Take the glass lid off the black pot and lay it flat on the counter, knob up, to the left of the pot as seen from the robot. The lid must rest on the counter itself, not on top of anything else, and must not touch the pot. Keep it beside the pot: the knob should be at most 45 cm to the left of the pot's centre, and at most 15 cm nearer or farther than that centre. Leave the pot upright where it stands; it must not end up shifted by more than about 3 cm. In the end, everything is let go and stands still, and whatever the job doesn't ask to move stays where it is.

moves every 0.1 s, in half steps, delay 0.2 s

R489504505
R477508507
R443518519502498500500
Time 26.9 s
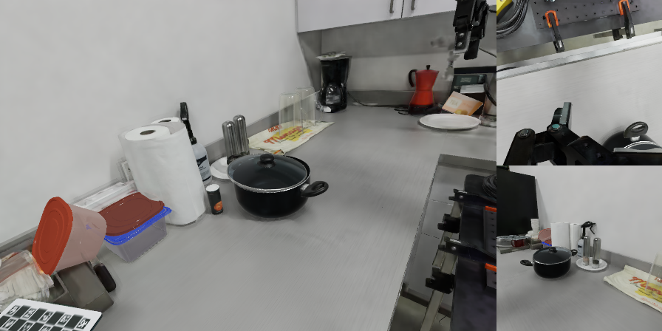C526 R609522388490597476425477438084e675443299

R412528532504498500500
R374542545506496499500
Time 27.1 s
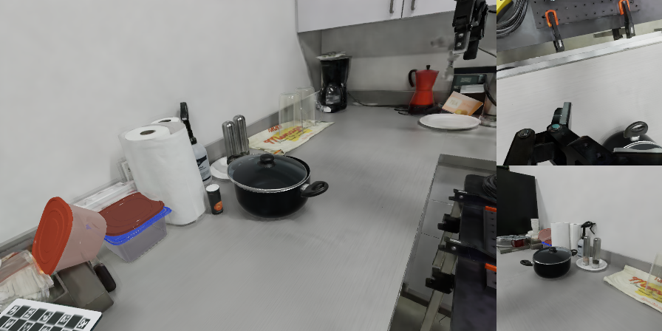C526 R607522388489597477426477438084e675442301

R348552554506496497500
R333556562508494497500
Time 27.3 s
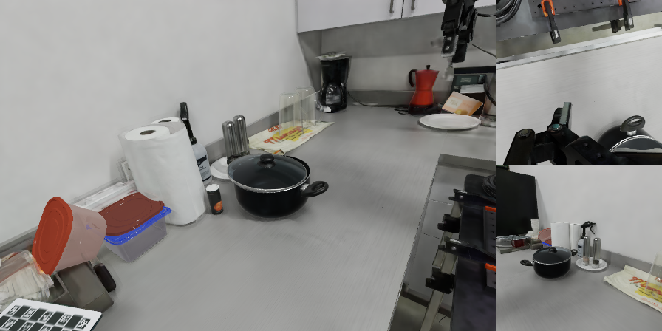C526 R600524390488597479427477436084e672440305

R327558568509494495500
R324558573511494495500
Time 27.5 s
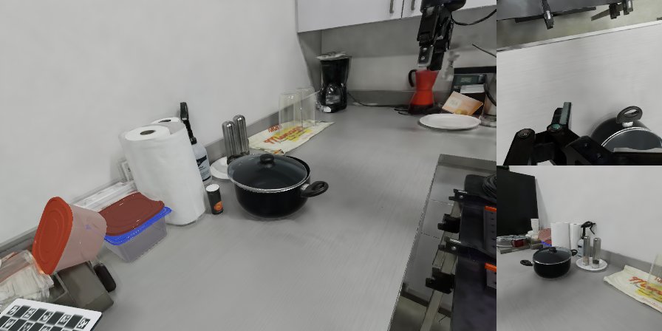C526 R588529393488598482428479434084e667436311

R324560575511494495500
R322560575510492497500
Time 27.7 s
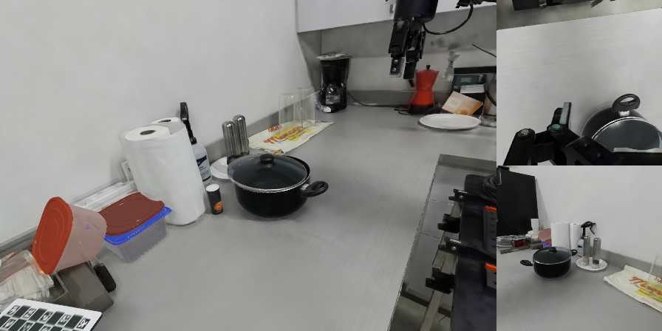C526 R576533397488598485429481432084e659433319

R320562575510492497500
R320564575512494497500
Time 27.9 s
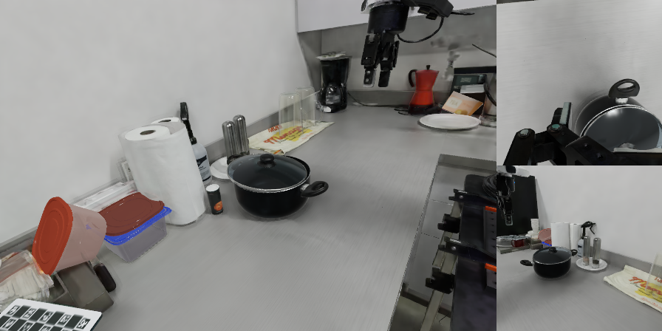C526 R564537402489599488431484430084e650431327

R317566577512494499500
R318568575512494499500
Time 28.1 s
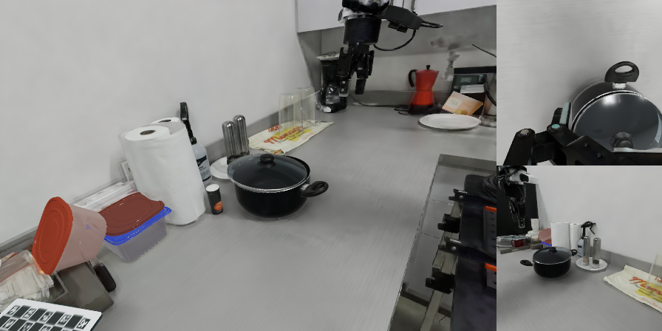C526 R552541406489599491433486427084e640431334

R318570575510494499500
R328568570508496499500
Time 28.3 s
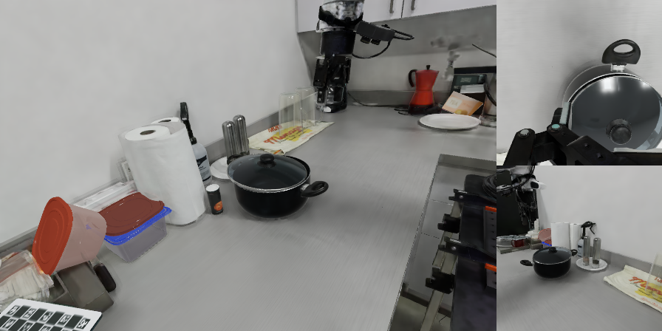C526 R540545410489599495434489426084e629433340

R339566567508496499500
R364556558506498501500
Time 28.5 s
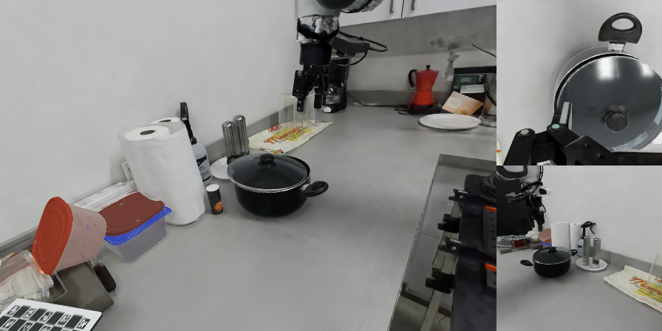C526 R529550414490599497436491424084e619436345

R383548552506498501500
R412532542
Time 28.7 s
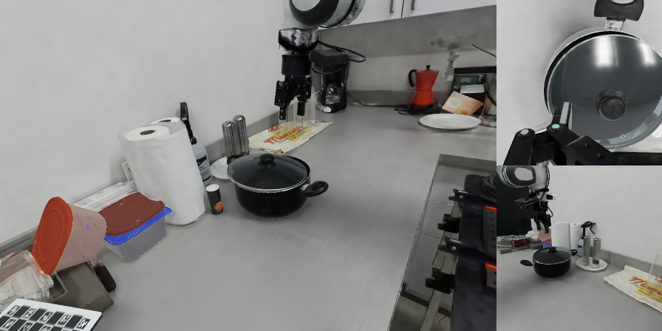C526 R519555418490599498437492423084e611440350

R434520532
R455510523
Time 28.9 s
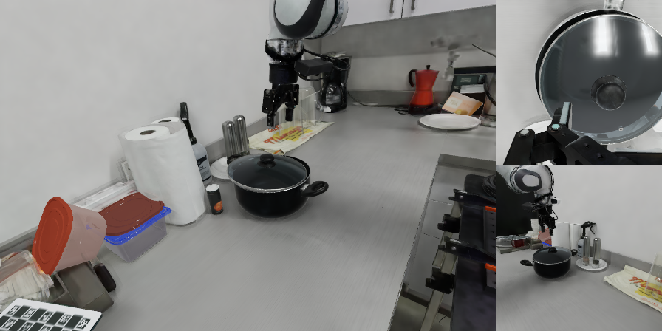C526 R513558420490599499437493422084e606444353

R470502516
R480498512
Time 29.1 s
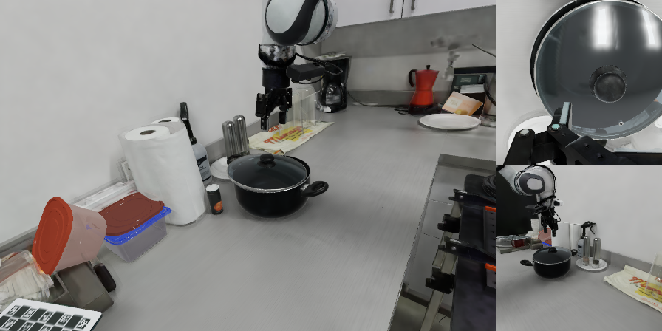C526 R510560422489599500437493422084e603446354

R485498508
R487498506
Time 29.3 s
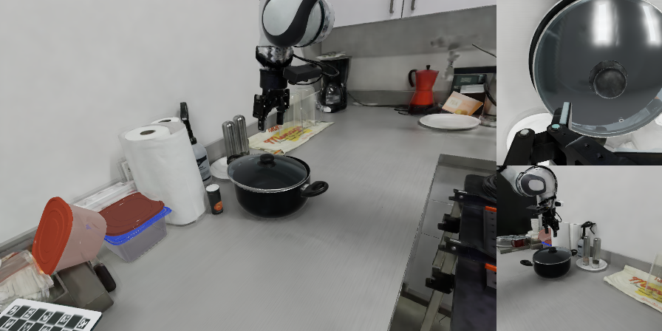C526 R509560423489599500438493422084e602447355

R489498505
R490500503
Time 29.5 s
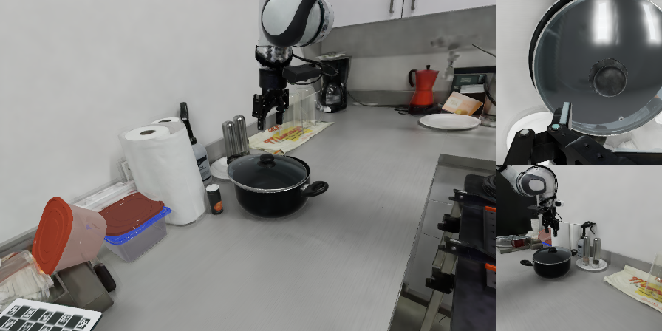C526 R509560423489599500437493422084e602447355

R494500501
hold
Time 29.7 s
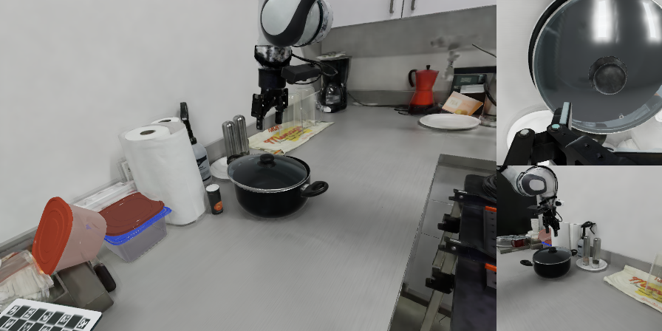C526 R508559423489599500437493423084e602447355

hold
hold
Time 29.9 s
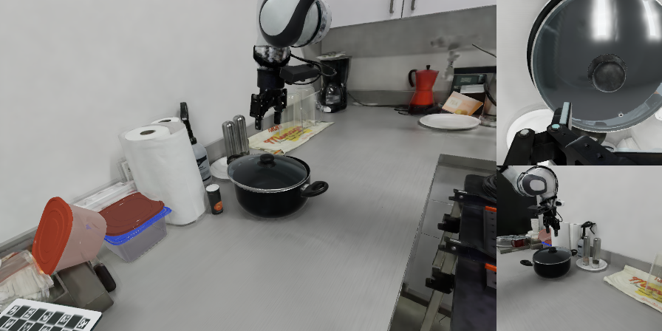C526 R507560423489599501437493423084e601448355

hold
hold
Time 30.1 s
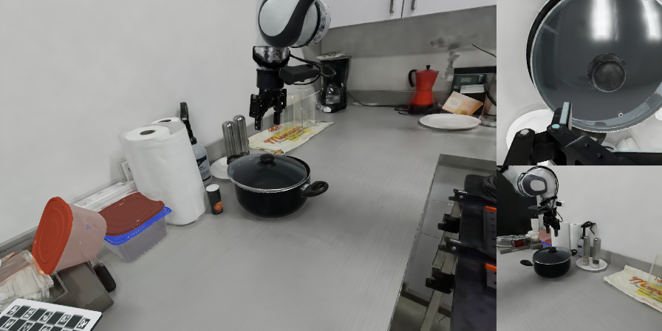C526 R507560423489599500437493423084e601448355

hold
hold
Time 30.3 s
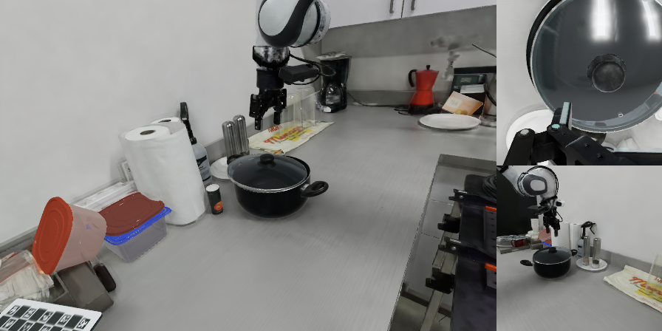C526 R507560423489599500437493423084e601448355

R500512498
R496522498
R489556495
R483584494498500498500
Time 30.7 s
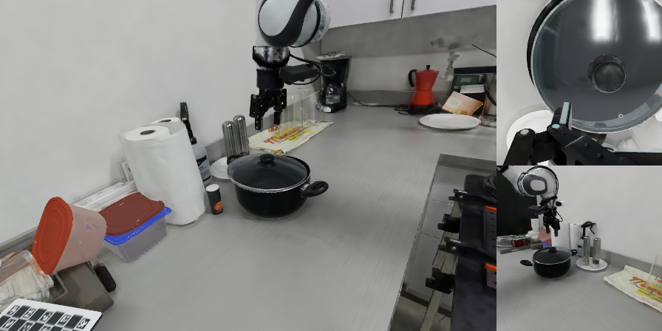C526 R507560423490599500437493423084e601448355

R478600497
R476604501
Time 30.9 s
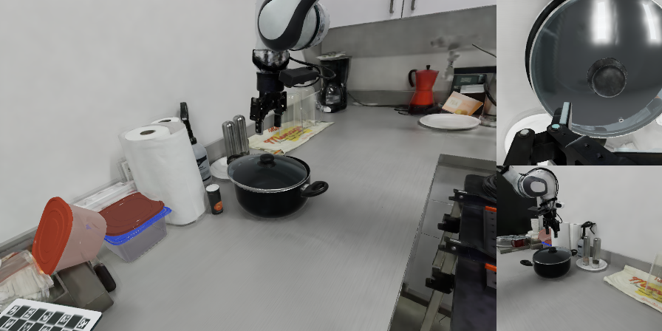C526 R507564422491600499437494423084e599449356

R475586505
R477568507
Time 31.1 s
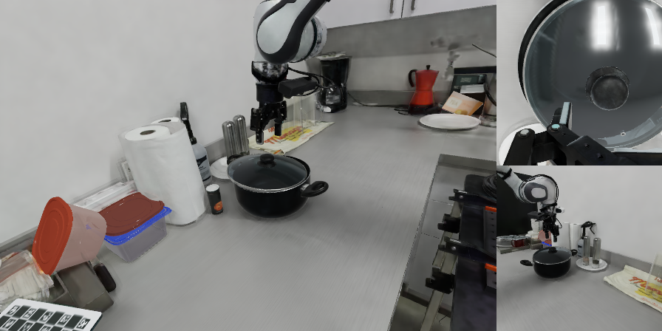C526 R507572421493600498437494423084e596452358

R479546508501502506500
R481532508501502506500
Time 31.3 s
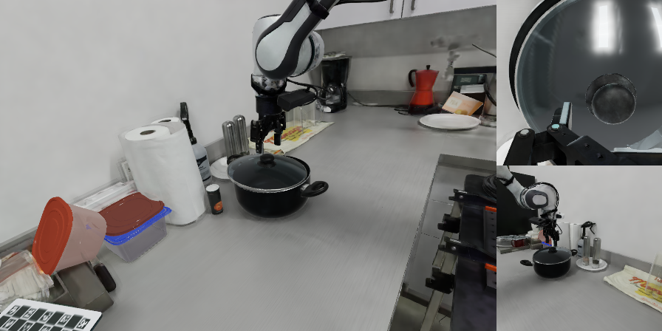C526 R506579421493600498437495422084e594455359

R483518508501502506500
R485510506501502506500
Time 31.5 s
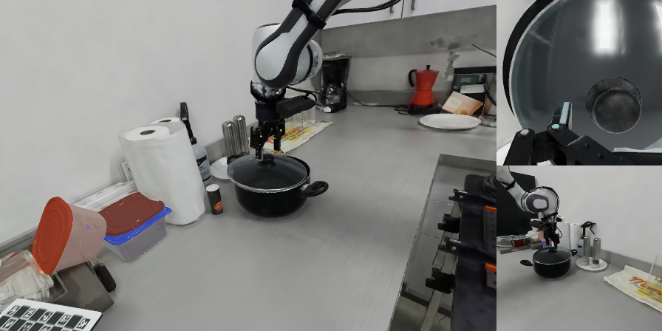C526 R506581421494600498437495422084e592457360

R485504506501502508500
R487502505501502508500
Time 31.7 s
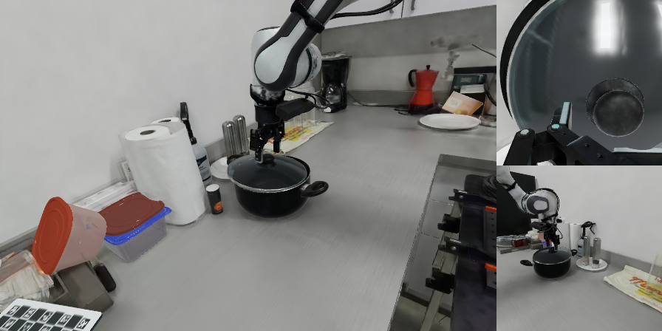C526 R505582421494600498437495422084e592457360

R487502505501502508460
R490502503501502506460
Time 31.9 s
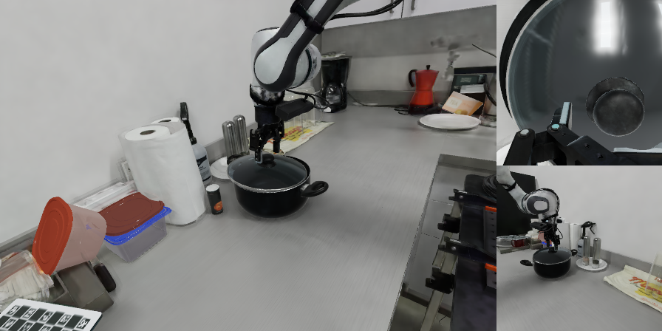C526 R505582422493600499437495422084e592458360

R494504501499502506460
R498504502500500504460
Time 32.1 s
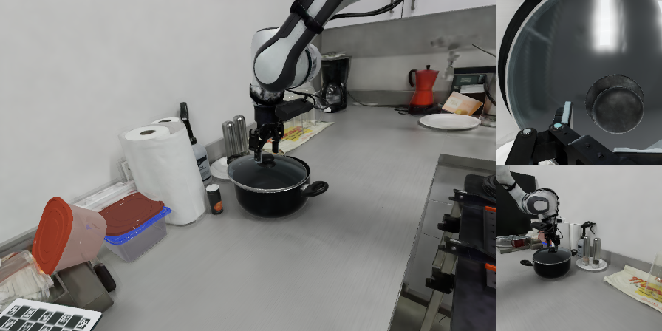C526 R504582422492600499437494423072e591458360

R500504500500500502460
R502502500500498500460
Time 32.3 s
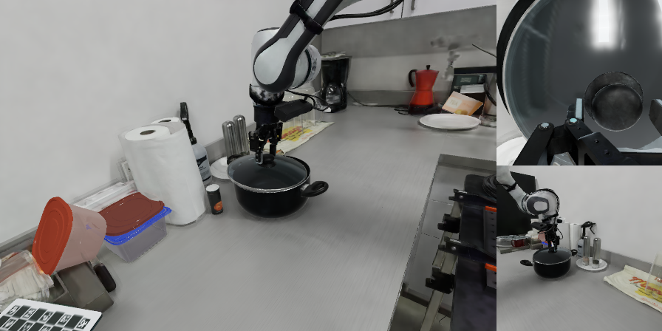C526 R503582422491600499436493423053e591458360

R502502498500498500460
R502502498500498500460
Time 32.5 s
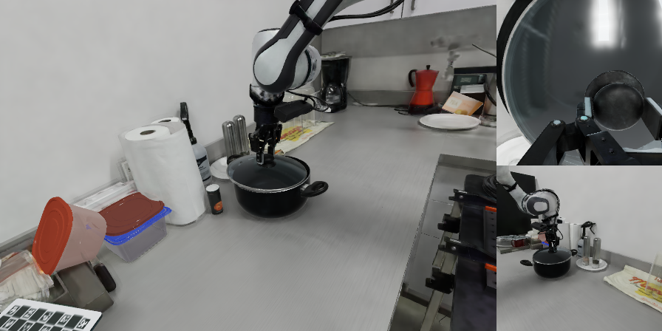C526 R503583422491600499436493423048e591458360

R502494498500498500460
R502484498
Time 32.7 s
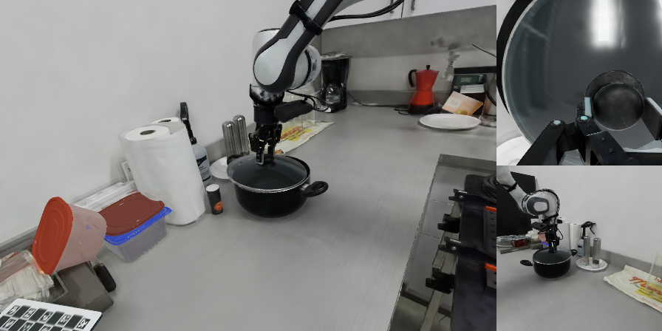C526 R503583422491600499436493423048e591458360

R502462498500498498490
R502440496500498496490
R500408486501498490490
R495378475502498484490
R489376458502500482490
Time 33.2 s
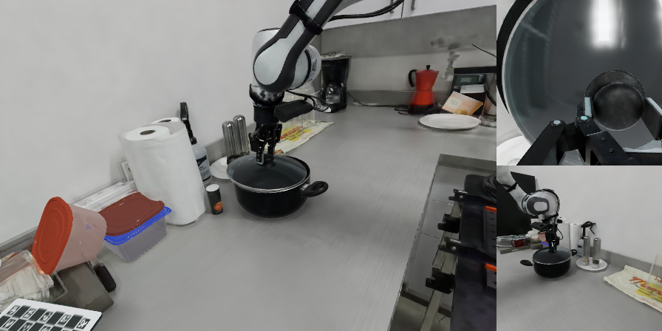C526 R503581422491600499437493423048e592457360

R486388450504502482490
R491418457506504487490
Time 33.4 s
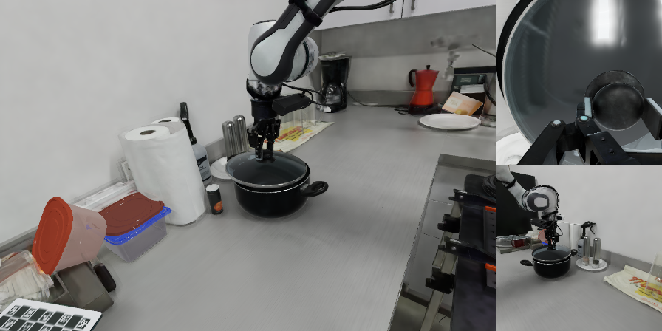C526 R502574419494600498438495422048e593455358

R498442468505504489490
R507458489505506491490
